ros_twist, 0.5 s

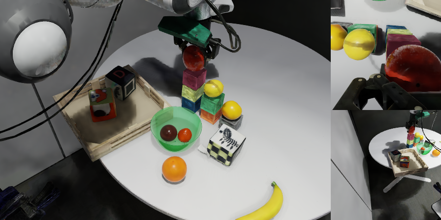R 796 -22 196, 9 2 -100, -7 100 1, 71. Camera 162 -402 746, 54 42 -73, 62 -79 0

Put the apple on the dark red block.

twist: {linear: {x: 0.000, y: 0.001, z: 0.000}, angular: {x: 0.00, y: 0.00, z: 0.00}}
gripper: {position: 0.032}
